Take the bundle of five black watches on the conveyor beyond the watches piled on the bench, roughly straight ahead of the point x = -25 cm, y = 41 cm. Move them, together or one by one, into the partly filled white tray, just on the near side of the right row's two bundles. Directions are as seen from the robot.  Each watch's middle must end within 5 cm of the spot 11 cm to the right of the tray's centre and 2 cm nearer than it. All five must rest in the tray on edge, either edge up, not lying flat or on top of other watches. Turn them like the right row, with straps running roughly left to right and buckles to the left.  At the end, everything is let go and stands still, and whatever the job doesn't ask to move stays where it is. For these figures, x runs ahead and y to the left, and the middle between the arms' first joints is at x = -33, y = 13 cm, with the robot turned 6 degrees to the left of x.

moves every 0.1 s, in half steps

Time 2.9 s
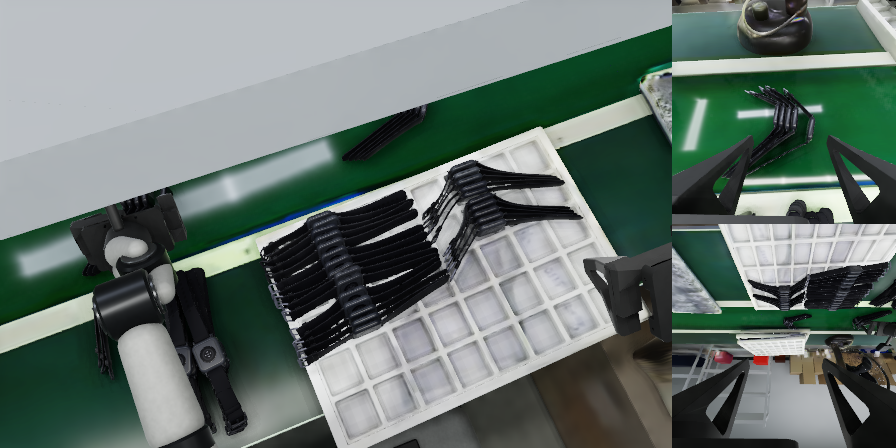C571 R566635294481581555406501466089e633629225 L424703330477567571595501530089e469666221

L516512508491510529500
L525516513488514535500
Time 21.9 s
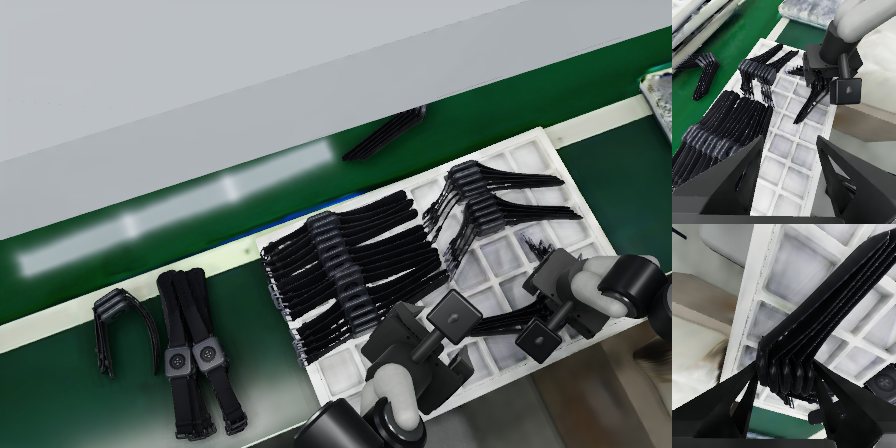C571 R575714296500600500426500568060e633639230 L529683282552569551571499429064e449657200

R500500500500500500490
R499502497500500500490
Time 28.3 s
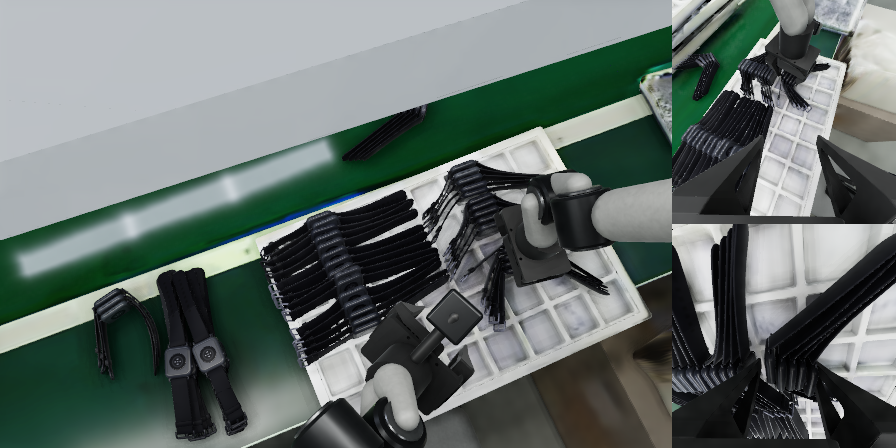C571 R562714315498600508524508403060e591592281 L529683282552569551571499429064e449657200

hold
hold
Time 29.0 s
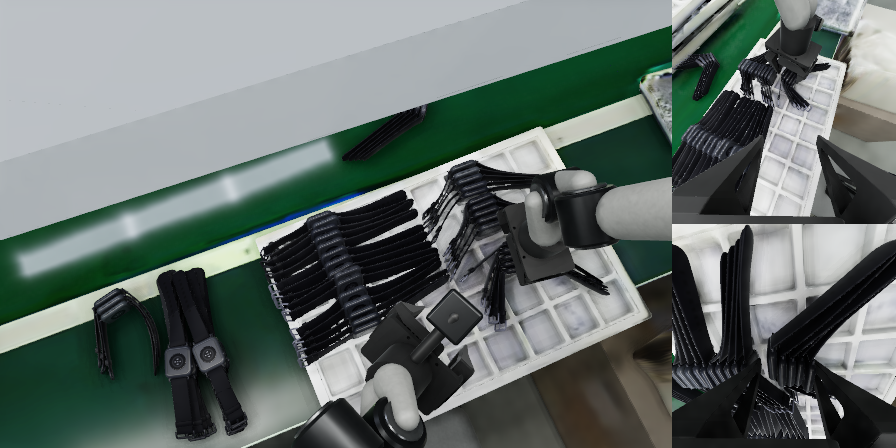C571 R563711315498600509524509403060e591589280 L529683282552569551571499429064e449657200

R499430493
R503420486498516499500
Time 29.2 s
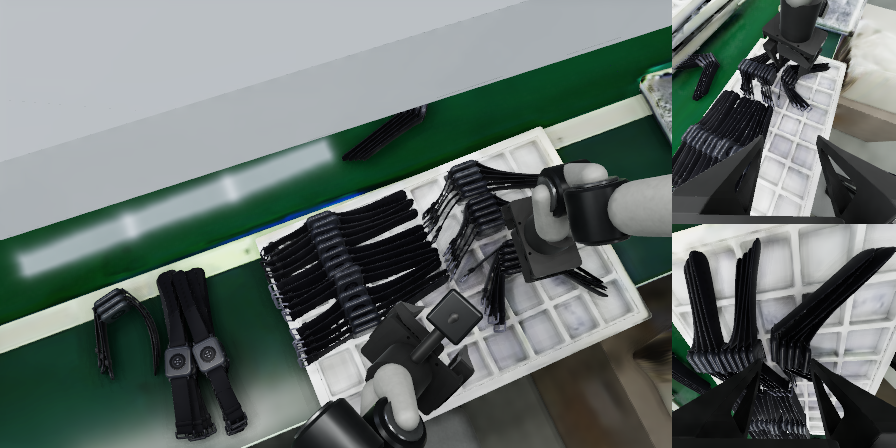C571 R563704315497600509522509403060e592583278 L529683282552569551571499429064e449657200

R508418477498532499500
R511426467500538500500
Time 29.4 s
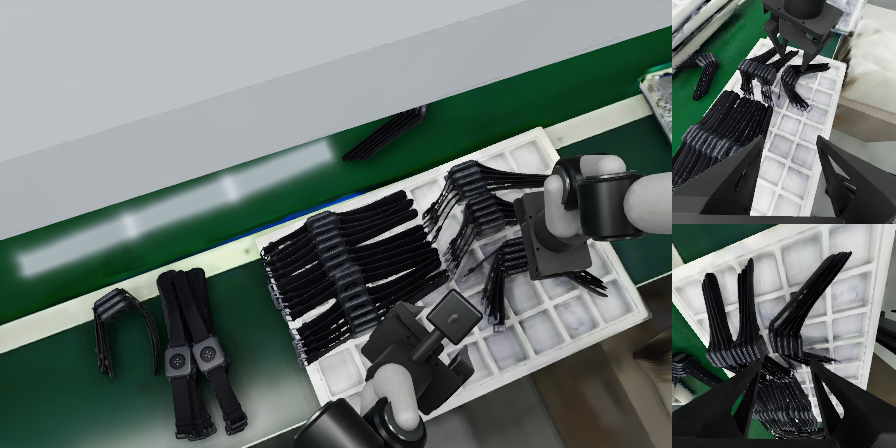C571 R564696312499600508509508401060e594577275 L529683282552569551571499429064e449657200

R512434465500538500500
R504462480500520500500
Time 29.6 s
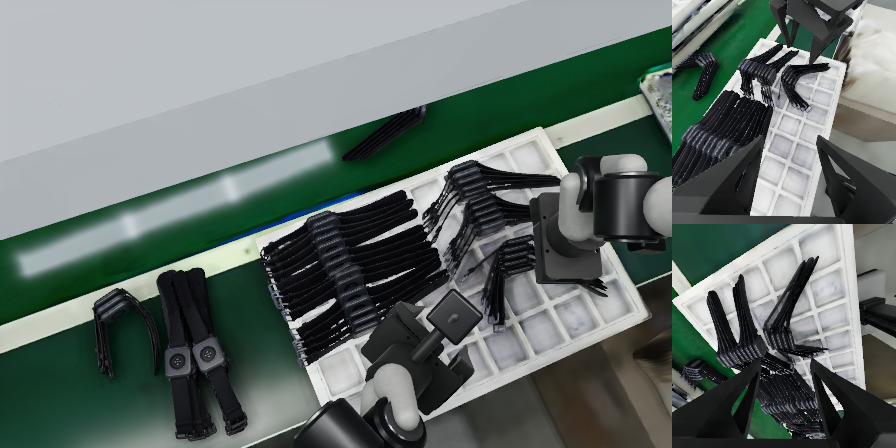C571 R565690309500600508497508400060e596573272 L529683282552569551571499429064e449657200

R498486495
hold
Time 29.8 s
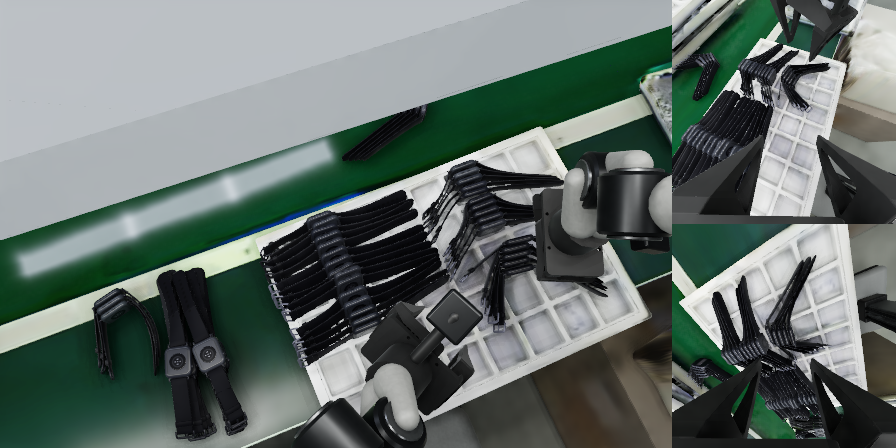C571 R565689310500600509496509400060e597572271 L529683282552569551571499429064e449657200

R501502494
R503502495
R500502496
R500500496
R500502496
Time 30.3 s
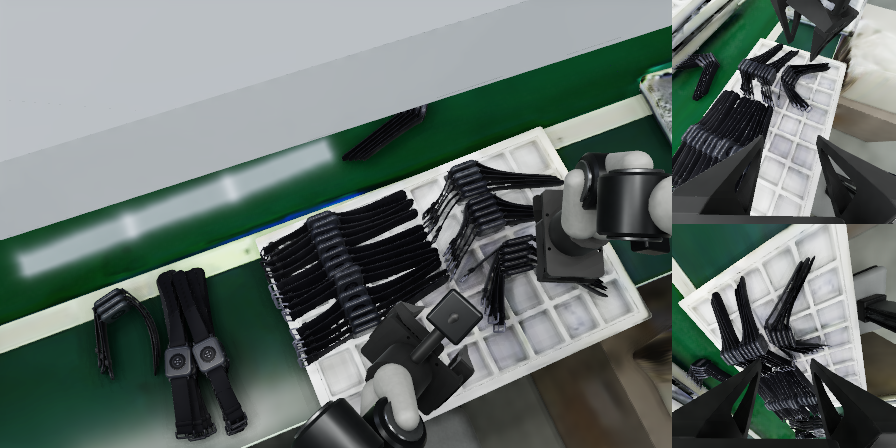C571 R565689309500600508496508400060e597572271 L529683282552569551571499429064e449657200

R501500498
R501500498
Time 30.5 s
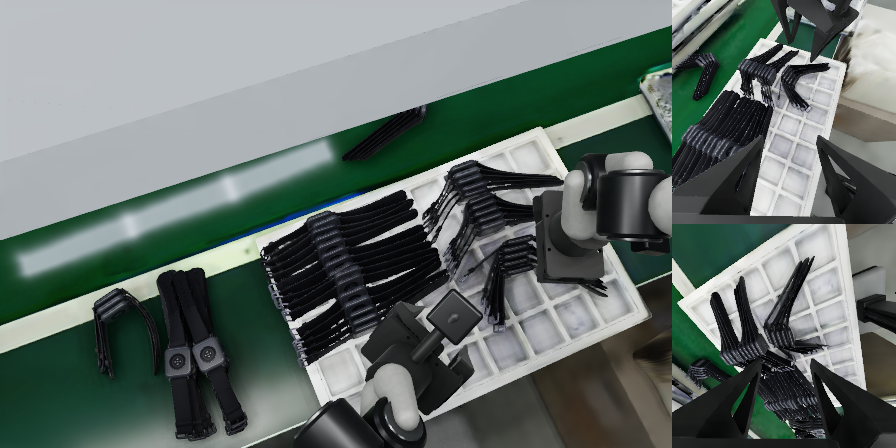C571 R565689309500600508496508400060e597572271 L529683282552569551571499429064e449657200

hold
hold
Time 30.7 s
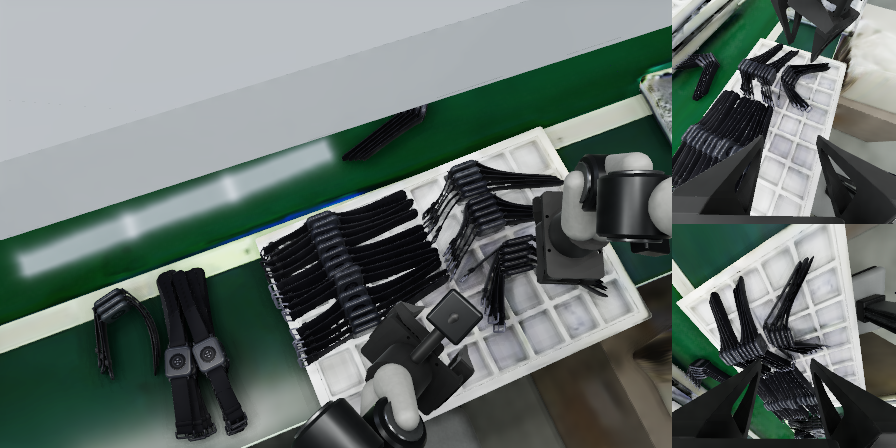C571 R565689309500600508496508400060e597572271 L529683282552569551571499429064e449657200

hold
hold
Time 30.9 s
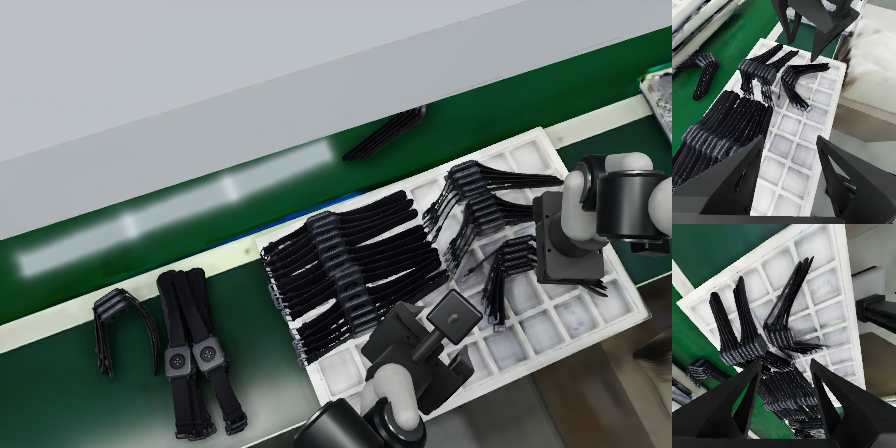C571 R565689309500600508496508400060e597572271 L529683282552569551571499429064e449657200

hold
hold
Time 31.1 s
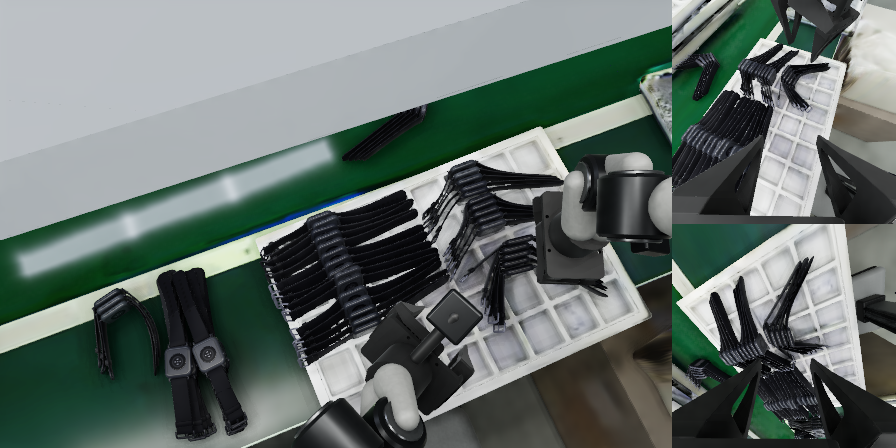C571 R565689309500600508496508400060e597572271 L529683282552569551571499429064e449657200

hold
hold
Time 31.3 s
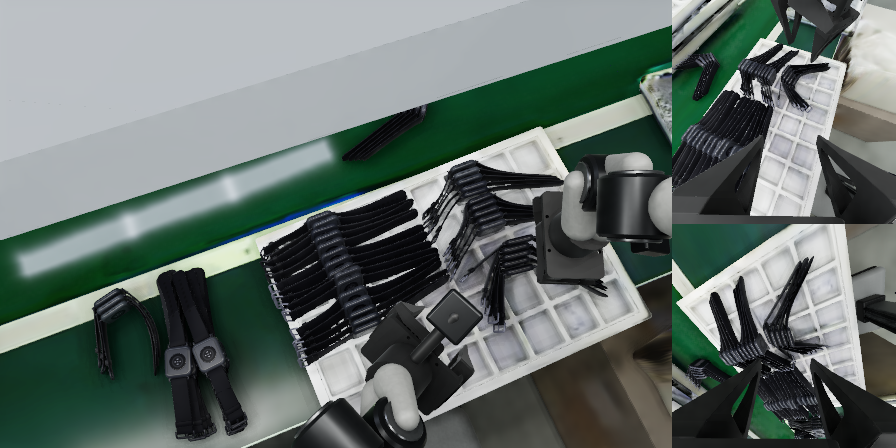C571 R565689309500600508496508400060e597572271 L529683282552569551571499429064e449657200

hold
hold
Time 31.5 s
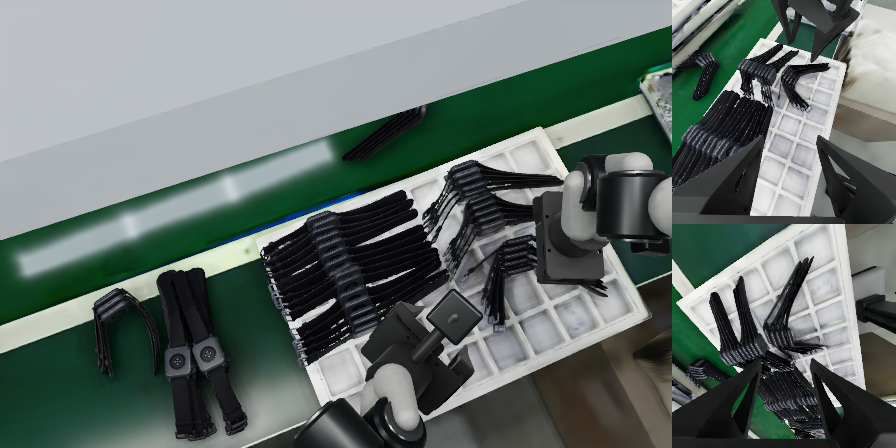C571 R565689309500600508496508400060e597572271 L529683282552569551571499429064e449657200

done
